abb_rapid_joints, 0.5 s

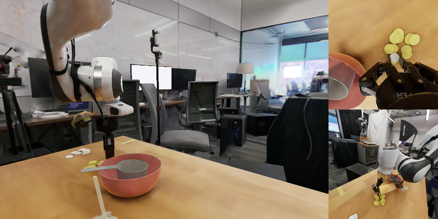R joints -25 55 49 -108 -59 134 82, 566 226 17, 0 1 -100, 43 90 1, 27. Camera 260 -366 285, 69 71 -14, 72 -69 -2
MoveAbsJ [-25.5,54.6,49.3,-108.1,-59.1,133.7,81.8], vmax, fine, tool0;
g_MoveTo 26.6;

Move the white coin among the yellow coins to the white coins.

MoveAbsJ [-26.9,51.8,51.7,-109.1,-56.3,131.4,80.5], vmax, fine, tool0;
g_MoveTo 16.3;
